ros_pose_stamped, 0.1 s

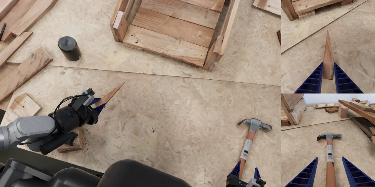R 281 -360 92, 92 -3 -40, -3 -100 0, 61. L 313 231 69, 70 -37 -61, -43 -90 5, 27. Camera 149 4 1120, 23 9 -97, 36 -93 0
right_pose: {position: {x: 0.2807, y: -0.3595, z: 0.0923}, orientation: {x: 0.836, y: -0.015, z: 0.548, w: 0.009}}
right_gripper: {position: 0.0612}
left_pose: {position: {x: 0.3126, y: 0.2308, z: 0.0690}, orientation: {x: 0.877, y: -0.188, z: 0.427, w: 0.118}}
left_gripper: {position: 0.0268}

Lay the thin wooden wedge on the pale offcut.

right_gripper: {position: 0.0623}
left_pose: {position: {x: 0.2888, y: 0.2831, z: 0.0721}, orientation: {x: 0.886, y: -0.150, z: 0.430, w: 0.089}}
left_gripper: {position: 0.0000}
